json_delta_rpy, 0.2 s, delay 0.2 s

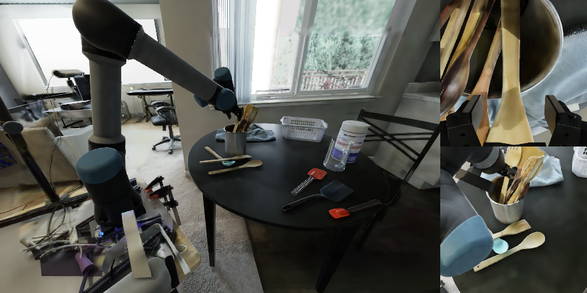R 667 54 214, 49 20 -85, -25 96 8, 54. Camera 3 -568 496, 59 67 -46, 74 -67 -3

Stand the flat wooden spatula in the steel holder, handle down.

{"arm": {"position": {"x": -31.5, "y": -16.5, "z": 23.8}, "rotation": {"roll": -0.2, "pitch": 1.5, "yaw": -1.6}}}
